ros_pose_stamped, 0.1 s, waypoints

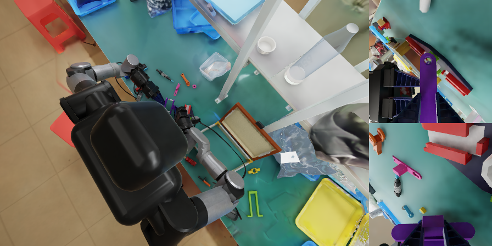R 257 180 70, 27 74 -62, -60 -38 -70, 22. L 216 244 75, 12 -88 -46, 54 45 -71, 18. Camera 118 -109 1044, 13 19 -97, 81 -58 0
right_pose: {position: {x: 0.2567, y: 0.1795, z: 0.0703}, orientation: {x: -0.830, y: 0.350, z: 0.023, w: 0.433}}
right_gripper: {position: 0.0218}
left_pose: {position: {x: 0.2160, y: 0.2442, z: 0.0749}, orientation: {x: 0.213, y: 0.826, z: -0.481, w: 0.200}}
left_gripper: {position: 0.0185}

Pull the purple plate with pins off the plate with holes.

right_pose: {position: {x: 0.2555, y: 0.1814, z: 0.0724}, orientation: {x: -0.829, y: 0.349, z: 0.025, w: 0.435}}
right_gripper: {position: 0.0000}
left_pose: {position: {x: 0.2130, y: 0.2525, z: 0.0777}, orientation: {x: 0.211, y: 0.827, z: -0.480, w: 0.203}}
left_gripper: {position: 0.0000}
